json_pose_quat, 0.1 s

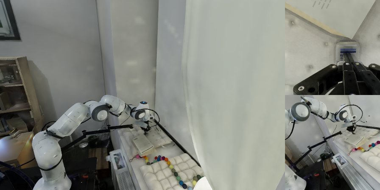R 670 394 81, 7 7 -99, -69 73 0, 0. Camera 392 -695 896, 21 92 -34, 98 -22 0
{"arm": {"position": [0.670, 0.394, 0.081], "rotation": [0.047, -0.370, 0.928, 0.017], "gripper": 0.000}}

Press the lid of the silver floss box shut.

{"arm": {"position": [0.671, 0.394, 0.082], "rotation": [0.048, -0.371, 0.927, 0.018]}}
